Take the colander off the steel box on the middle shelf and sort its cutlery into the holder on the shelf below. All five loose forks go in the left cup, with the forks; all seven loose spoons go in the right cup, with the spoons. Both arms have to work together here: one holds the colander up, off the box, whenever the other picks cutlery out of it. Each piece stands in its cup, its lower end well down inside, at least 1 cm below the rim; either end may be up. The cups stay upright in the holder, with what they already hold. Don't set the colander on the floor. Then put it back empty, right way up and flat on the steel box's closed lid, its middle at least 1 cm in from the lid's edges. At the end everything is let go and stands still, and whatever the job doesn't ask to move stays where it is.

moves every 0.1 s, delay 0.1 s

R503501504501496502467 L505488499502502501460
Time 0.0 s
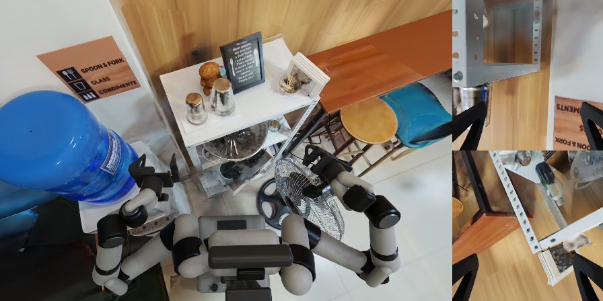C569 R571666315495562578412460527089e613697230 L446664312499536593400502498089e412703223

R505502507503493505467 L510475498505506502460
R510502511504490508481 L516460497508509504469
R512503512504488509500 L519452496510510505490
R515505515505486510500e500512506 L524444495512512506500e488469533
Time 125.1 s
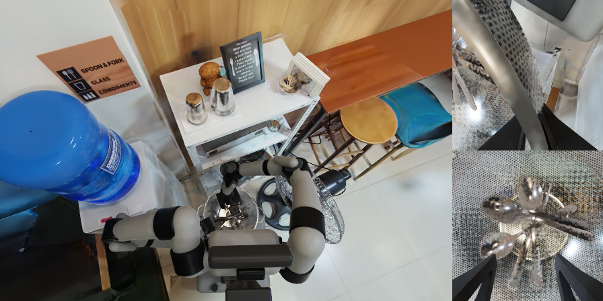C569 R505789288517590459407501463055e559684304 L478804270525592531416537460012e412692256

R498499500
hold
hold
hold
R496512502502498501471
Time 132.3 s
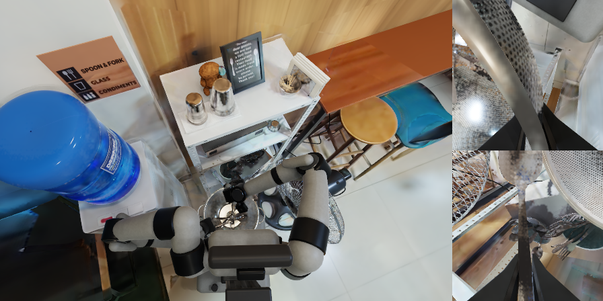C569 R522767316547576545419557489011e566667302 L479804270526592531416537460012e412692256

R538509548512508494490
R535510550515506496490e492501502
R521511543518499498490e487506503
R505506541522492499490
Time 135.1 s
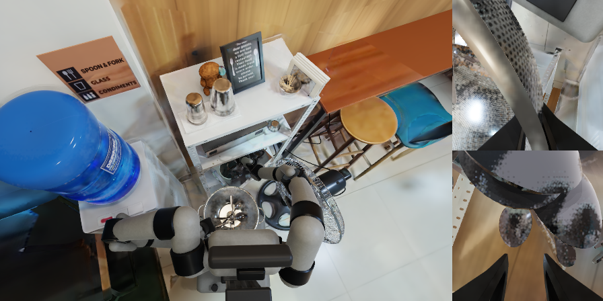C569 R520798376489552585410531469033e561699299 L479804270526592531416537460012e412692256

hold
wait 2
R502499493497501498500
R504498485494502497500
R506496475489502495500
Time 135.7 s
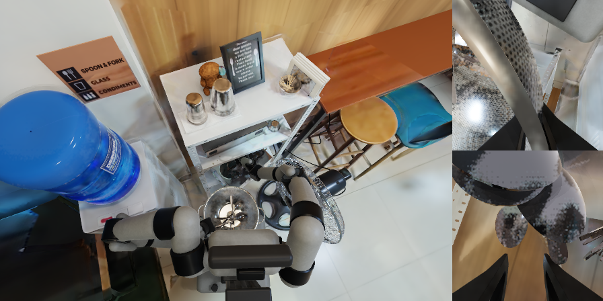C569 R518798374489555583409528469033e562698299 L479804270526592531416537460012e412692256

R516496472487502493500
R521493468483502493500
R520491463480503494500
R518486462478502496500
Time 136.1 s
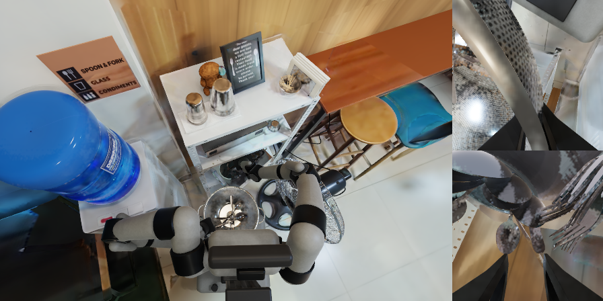C569 R521797360496573568410527465033e567687301 L479804270526592531416537460012e412692256

R519485461476502498500
R519483464475502500523
R516481468474503502523
R512479471475503504513
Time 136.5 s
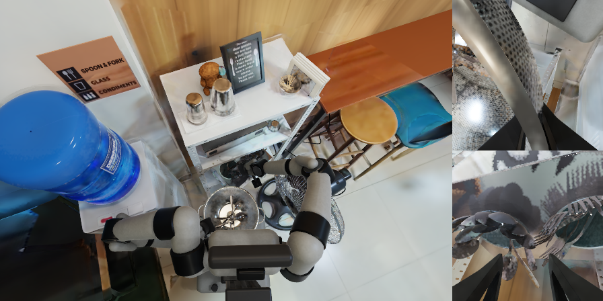C569 R528792343499593537410516459048e573674300 L479804270526592531416537460012e412692256

R510480471475503505500
R508481471475505506500
R507481475476506506500
R507481478476507505500 L499500500500499500490
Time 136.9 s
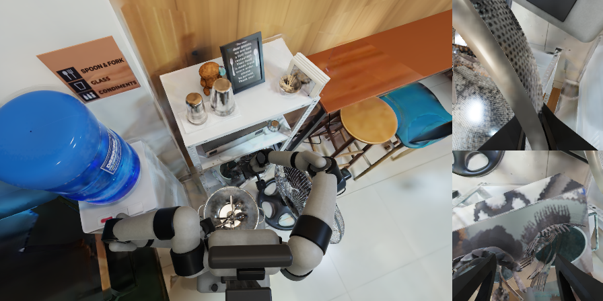C569 R530785330493600500407493463055e575668299 L479804270526592531416537460012e412692256

R504482478476509505500 L498501499
R498483478477511506500e502508501 L496501497500497500490
R494484477477512506500 L494501497500496500490
R491488475477514503500 L493502497500496500490
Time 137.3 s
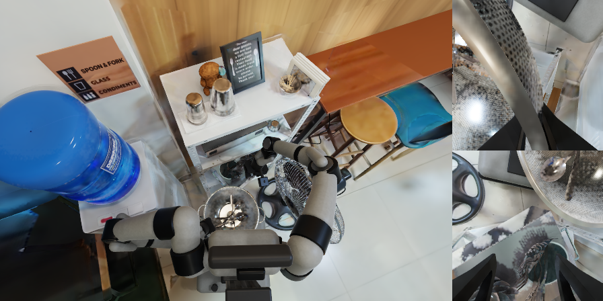C569 R530775322482593468405476482055e574668299 L479804270526591532417538459012e412693255

R490489477479515500500 L492502497500495500490
R482490477481516499500 L491503497500494501490
R480492478482517497500 L490503497500494501490
R479494482484519495500 L491503497500495501490
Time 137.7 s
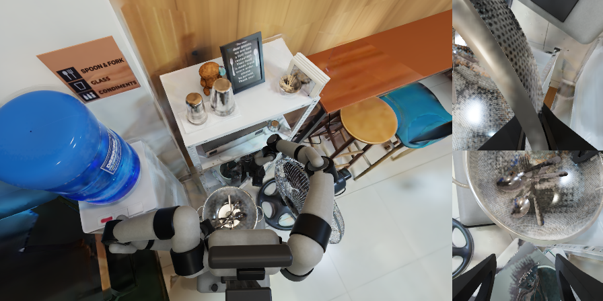C569 R523770313469580448405473515055e573670300 L478804268525591533419539455012e411693254

R477495483486520493500 L490503497500495501490
R475496481488520492500 L490503498500495501490
R475498480490520490500 L490503498500495501490
R476502479492521489500 L490503498500495501490
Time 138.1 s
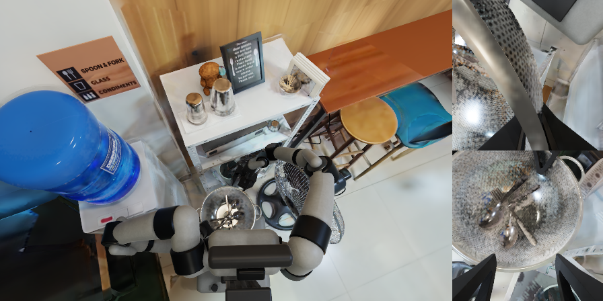C569 R511769306459573445414488549055e573668299 L476805267523591534422539451012e411694253

R477505479493522489500e505492496 L491502498500495501490
R478511475496523489500e505497497 L492502498500495501490
R480516472498523489500 L493502499500496501490
R484522467501521490500 L494502499
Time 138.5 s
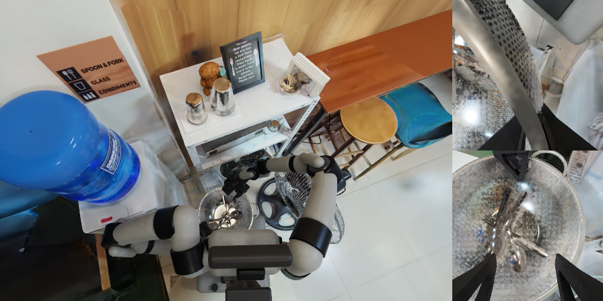C569 R501773298454577455435505575055e573666299 L474805266521591535425538447012e411695252

R492530462504519489500 L494501500
R497530460505514492500 L494501501
R502529459505510495500e508535499 L494501501
R507525468505507496500e513534496 L495501501
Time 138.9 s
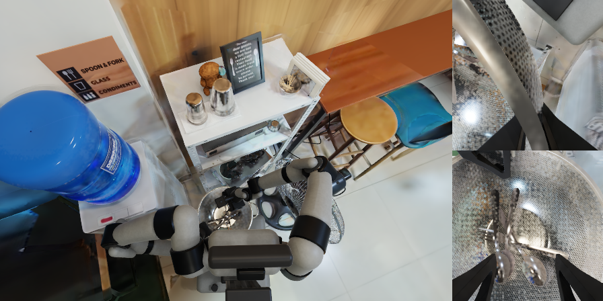C569 R498784287456586475457505590055e572671300 L473805265521591535425538446012e411695252

R508520472504505498500 L496501501
R505511485503502500500 L496501501
R503504492 L496501500
R501500495 L497501500
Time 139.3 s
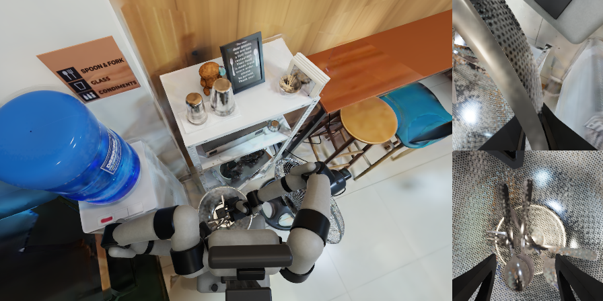C569 R500790280456588483464500593055e574680299 L473805266520591536425538446012e411695252

R502500496
R502500496
R502500496
R502500497
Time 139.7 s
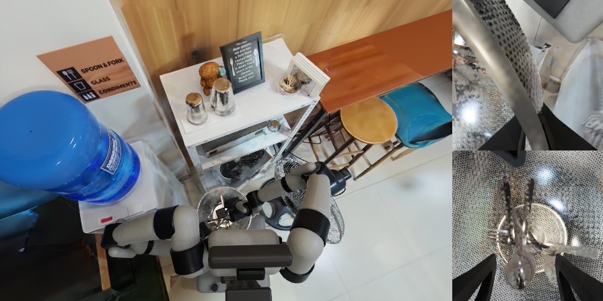C569 R500790279456588483463500593055e574680299 L472806265520591536425538445012e411694251

R501500498
hold
hold
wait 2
R499511494500495500463
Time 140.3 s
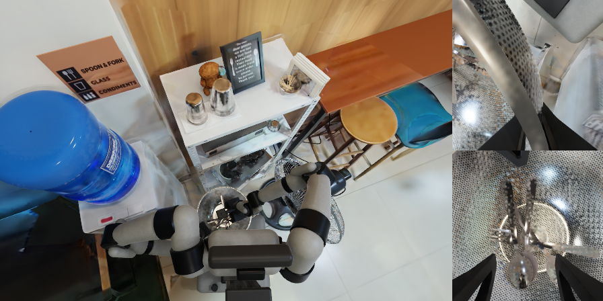C569 R500790279456588482463500593055e574681299 L472806265520591536425538445012e411694251

R498523490500491500463
R499532488499490499477
R495532488499490500500e496533496
R496528491499493500500e501531493
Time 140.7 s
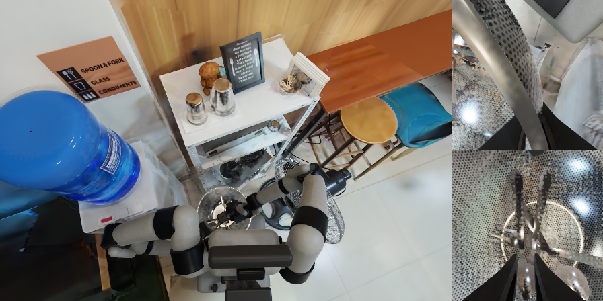C569 R501801274459588477450499587017e572688298 L472806265520591536425538445012e411695251

R497522495
R501513501
R499504504
R497500503
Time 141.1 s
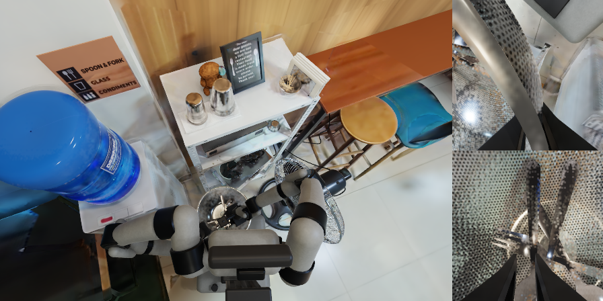C569 R502807273460588476450501586017e572695297 L472806265520591536425538445012e411695251

R497499503
R497499503
R497500503
R499500502
hold
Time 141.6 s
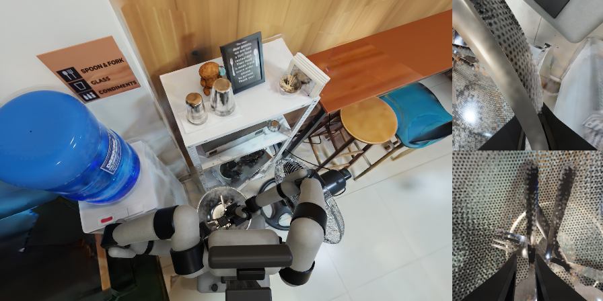C569 R501807273459588475450501586017e572695297 L472806265520591536425538445012e411695251

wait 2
R497503503
R495506504
R496507502
R498507498
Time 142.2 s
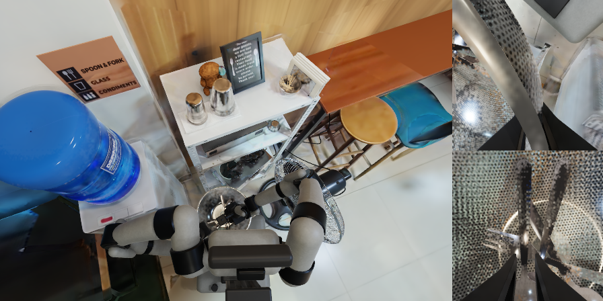C569 R500808275460588476450501586017e571696297 L472806265520591536425538445012e411694251

R500507498e507511494
R499506499e508511493
R503505498
R506505497
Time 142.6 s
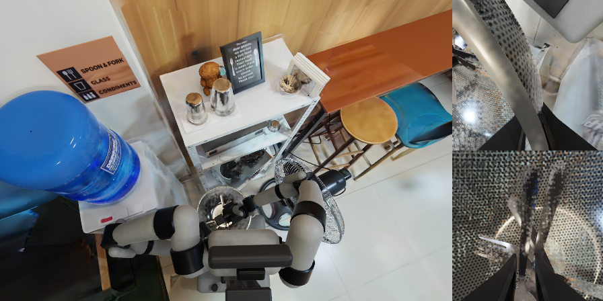C569 R497810275458587476449499586017e572699296 L472806265520591536425537445012e411694251

R507504497500500498482
R507504498500500498482
R505503499500500499493
R505502499500500499493
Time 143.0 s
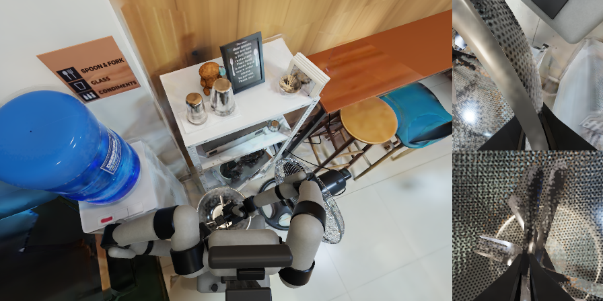C569 R497810274458587476449499586007e572700295 L472806265519592535425537445012e411695251

R505503499500500498493
R505498499
R505493500
R504488500e511493498
R502484500e513491498
R501489502
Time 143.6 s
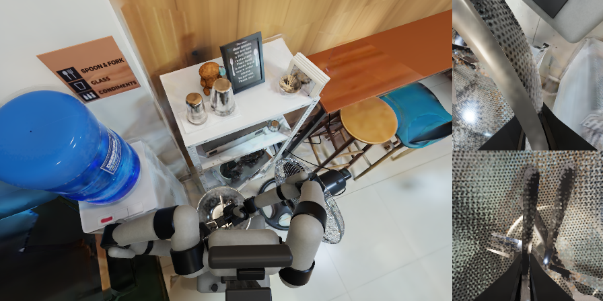C569 R499808273460588475448501586006e574699295 L472806265519591535425537445012e411694251

R500494502
R501497503
R499497502
R499498502
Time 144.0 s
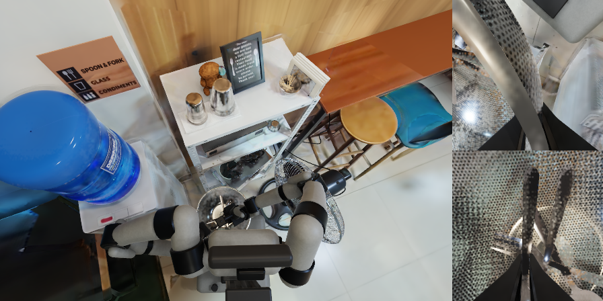C569 R499806273460588475449501586006e575698295 L472806265519591536425537445012e411694251

R499498502
R499498502
R500498502
hold
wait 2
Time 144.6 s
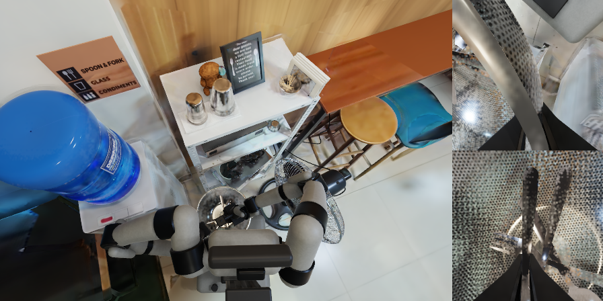C569 R499806273460588475449501586006e576697295 L472806265519591536425537445012e411694251

hold
R500488502501500500494
R501477504503500500494
R505468512507499499494
R509466518511499497494
R514465526516499495494
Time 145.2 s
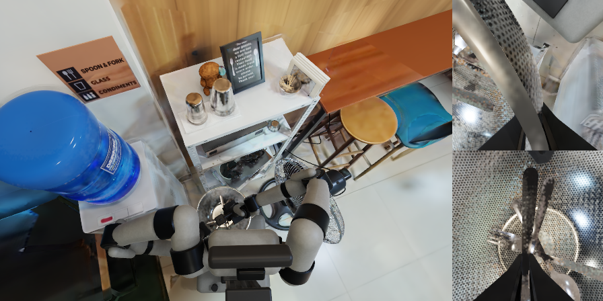C569 R499794278460590483447492585006e578688296 L472806265519591536425537445012e411694251

R518466530520498494494e510467498
R523469538523498493494e510469496
R526472542525499493494
R530477546526500491494
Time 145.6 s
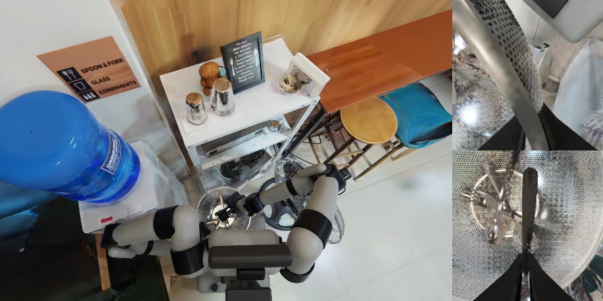C569 R506781293468594513444471577006e580676296 L472806265519591536425537445012e411694251

R532481545525501489494
R535486548524502488494
R536490547523502488494e504501497
R538496550523504487494e505512498
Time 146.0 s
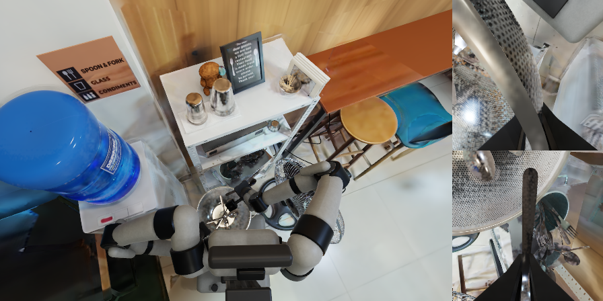C569 R517774311481588543440455566006e580670296 L472806265519591536425537445012e411694251

R542502549522507486494
R539509547520507487494
R532511550520506487494
R525517551518506487494
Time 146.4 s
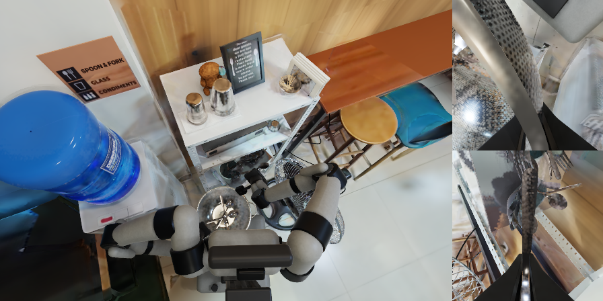C569 R535774334503571570436447556006e579676296 L472806265519591536425537445012e411694251

R518522551517506487494e480545505
R509528551512503486494e470544506
R504537546506502485494
R496529542498494484494
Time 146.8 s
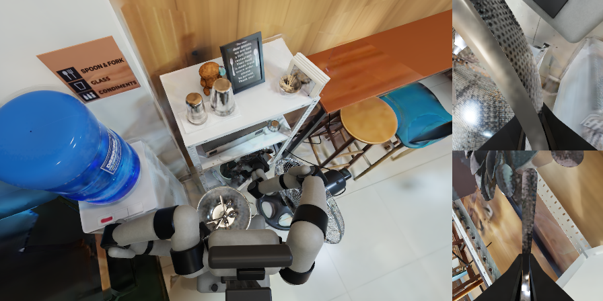C569 R544781359521549584429448548006e571690299 L472806265519591536425537445012e411694251

R492523534489487483494
R494513528486484484494
R497499531489483484494
R495504522491482486494e498492502
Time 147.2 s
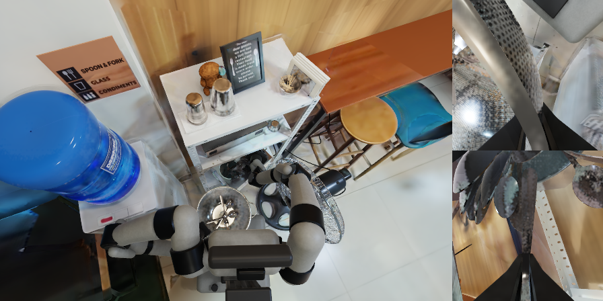C569 R543791372518558579410477538006e559692301 L472806265519591536425537445012e411694251

R491510516492483488494e501502500
R491517510494485490494
R491524505496486490494
R482526500499487493494
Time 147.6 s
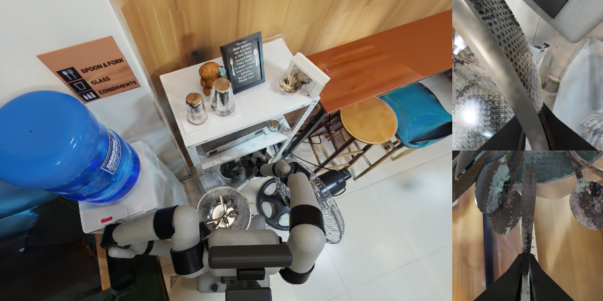C569 R541794379511560579402493520006e558691301 L472806265519591536425537445012e411694251

R475527497500487496494e492529493
R478524496500490498494e496527492
R489521496500494498494
R498513497500497498540
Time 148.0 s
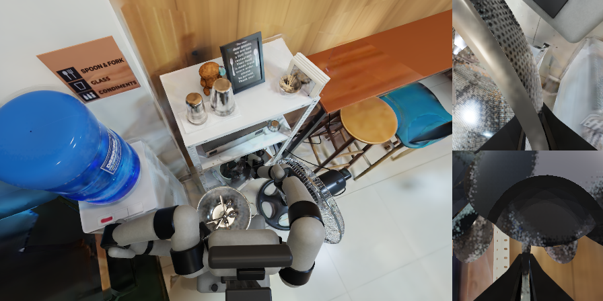C569 R533802379502559581400499503006e554700299 L472806265519591536425537445012e411694251

R498506498500499500540
R493503498500499501540
R494503497499499501521e503503499
R496503498499499501508e504503499
